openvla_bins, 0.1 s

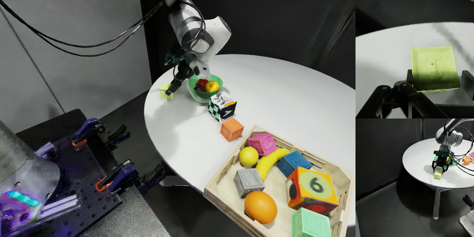R -37 -135 802, -56 50 66, 23 -67 71, 68. Camera 488, -1 -73 -69

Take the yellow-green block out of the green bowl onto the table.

128 128 128 128 128 128 197
